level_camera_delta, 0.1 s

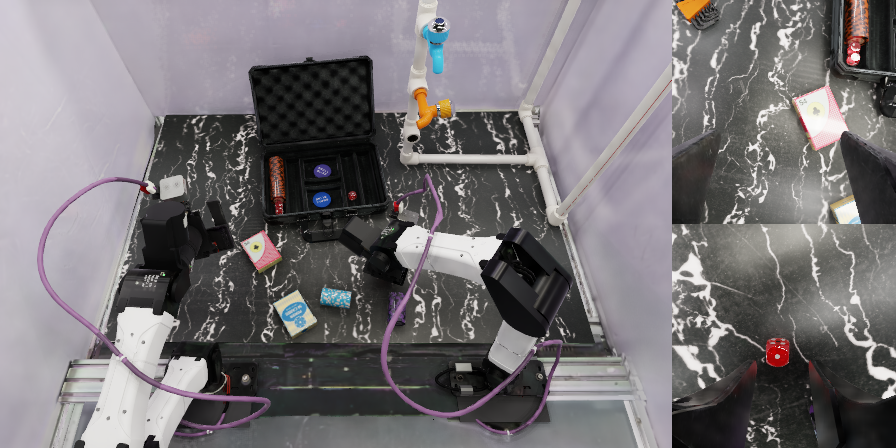R 102 917 413, 19 87 45, 93 -1 -38, 41. L -285 748 425, -9 53 84, 97 -13 19, 91. Camera 954, -2 86 51, 100 2 0

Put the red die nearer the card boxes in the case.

R497514503501501500501 L500500500
